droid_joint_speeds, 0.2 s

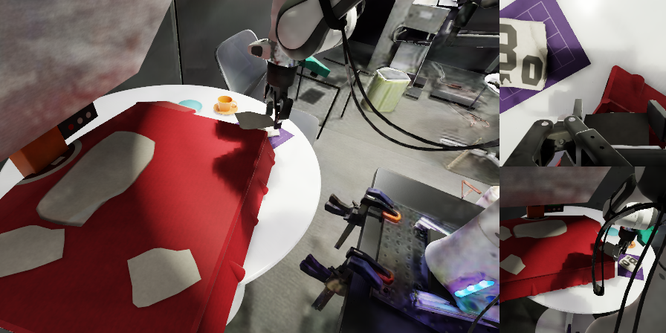R joints -20 15 5 -127 -1 141 -59, 530 -141 138, -2 1 -100, -71 71 2, 62. Camera 327 446 526, 29 -67 -69, -87 -48 10

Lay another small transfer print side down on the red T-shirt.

[0.32, -0.15, 0.18, -0.23, -0.05, 0.09, 0.48, 0.38]
